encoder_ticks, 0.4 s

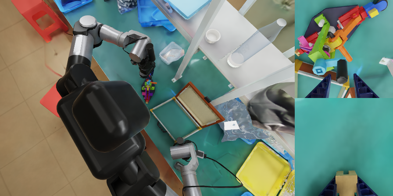R joints -24 -74 59 -119 -29 70 28, 263 -380 21, 25 -32 -91, -78 -62 0, 26. L joints -54 69 -46 -120 80 79 -80, 334 163 183, 6 -16 -98, 94 33 0, 33. Camera 118 -109 1044, 13 19 -97, 81 -58 0
1773,1206,2714,690,1722,2844,2367,26,1439,2828,1519,685,2956,2946,1133,33

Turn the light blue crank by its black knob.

1773,1206,2714,690,1722,2844,2367,0,1447,2823,1513,687,2944,2938,1134,28
